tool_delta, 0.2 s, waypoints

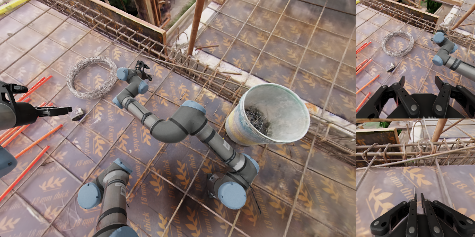R -255 838 633, 31 79 53, 85 3 -53, 15. L -508 461 192, 1 88 48, 100 0 -2, 87. Camera 886, -3 95 30, 100 3 0

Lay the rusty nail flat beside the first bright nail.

R536561450500500500499
